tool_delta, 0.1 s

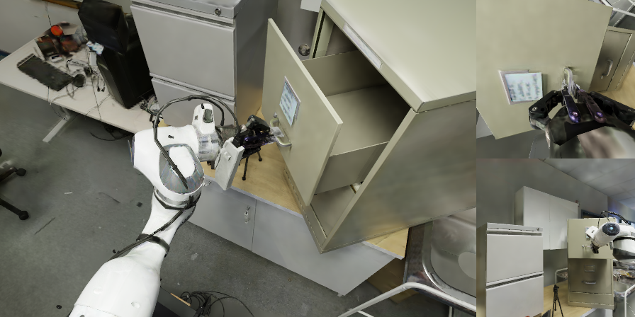R 96 572 492, 89 26 36, -25 96 -9, 13. Camera 1106, -1 81 59, 100 1 0

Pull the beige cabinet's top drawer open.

R490517433501497502488
